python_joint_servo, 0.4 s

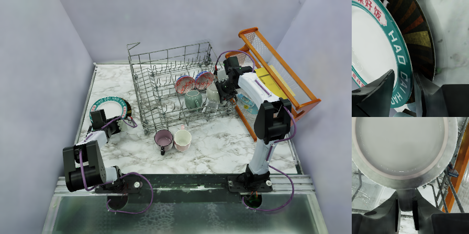R joints 12 112 95 -54 -5 -11, 404 -211 117, 29 15 -94, 40 -92 -2, 15. L joints 14 76 25 1 17 84, 304 371 36, 65 -12 -75, -74 -29 -60, 28. Camera -166 47 948, 49 -1 -87, -1 -100 1
right.servo_j([0.207, 1.948, 1.662, -0.950, -0.082, -0.193])
right.gripper.move(0.015)
left.servo_j([0.251, 1.333, 0.441, 0.011, 0.289, 1.461])
left.gripper.move(0.028)

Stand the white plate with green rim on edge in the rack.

right.servo_j([0.207, 1.950, 1.660, -0.950, -0.077, -0.191])
right.gripper.move(0.000)
left.servo_j([0.251, 1.334, 0.441, 0.012, 0.291, 1.464])
